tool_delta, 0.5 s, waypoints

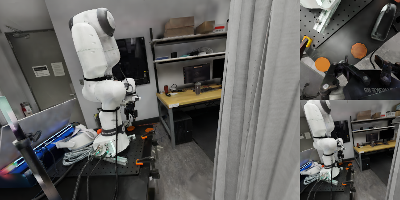R -215 398 818, -13 98 -14, -74 0 67, 82. Camera 468, -4 28 96, 99 13 0

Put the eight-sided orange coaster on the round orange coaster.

R505499555510496446498
